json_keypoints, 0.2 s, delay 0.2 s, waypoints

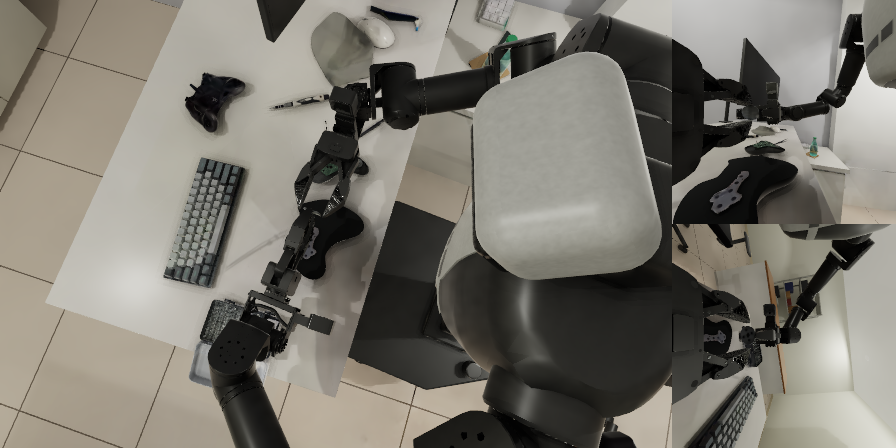R 339 -12 145, 1 100 0, 99 -1 -13, 50. L 340 2 146, 0 -100 0, -9 0 -100, 28. Camera 222 149 940, 8 -19 -98, -93 -38 0
{"right": {"points": [338.6, -132.1, 145.5, 304.5, -11.9, 149.8, 374.3, -12.4, 141.0]}, "left": {"points": [340.6, 122.5, 146.4, 338.0, 2.5, 122.3, 342.5, 2.5, 170.5]}}

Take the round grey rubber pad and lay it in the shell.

{"right": {"points": [338.5, -130.8, 146.3, 315.1, -10.7, 149.3, 363.2, -11.0, 143.3]}, "left": {"points": [340.7, 122.3, 146.3, 338.4, 2.3, 125.5, 342.3, 2.4, 167.5]}}
